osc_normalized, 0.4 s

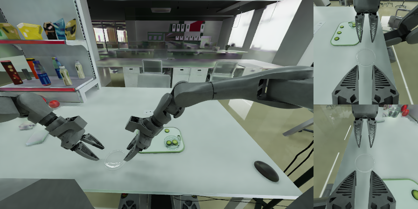R 130 161 65, 0 57 -82, 100 1 0, 54. L 133 307 65, 1 -57 -82, -100 -1 -1, 54. Base. Camera -240 26 557, 87 -1 -50, -1 -100 1

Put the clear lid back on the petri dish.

[0.021, 0.038, -0.211, 0.003, -0.002, -0.004, 0.10, 0.024, -0.045, -0.207, 0.000, -0.008, 0.003, 0.10, 0.000, 0.000, 0.000]
